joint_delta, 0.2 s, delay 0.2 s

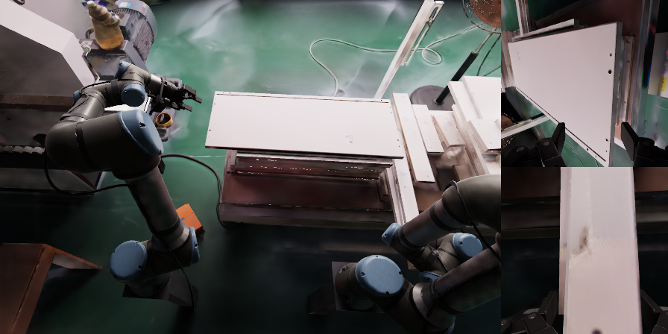R joints -131 -109 -158 10 101 -39, 183 -637 87, 31 0 -95, -2 -100 0, 88. L joints -69 -112 -94 -76 43 -157, 654 275 339, 12 -73 -68, 1 68 -73, 69. Camera -172 -10 1219, 52 3 -86, 6 -100 -1

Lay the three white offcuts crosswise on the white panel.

R581469552506490579500 L500500500500500500499
